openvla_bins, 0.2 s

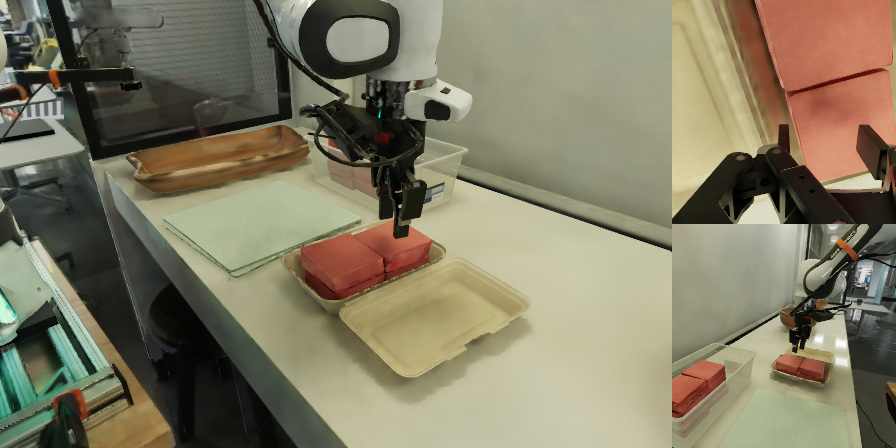R 86 -2 681, 2 86 51, -29 -49 82, 54. Camera 409, -5 -89 -45

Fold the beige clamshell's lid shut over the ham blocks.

126 131 120 137 148 144 36
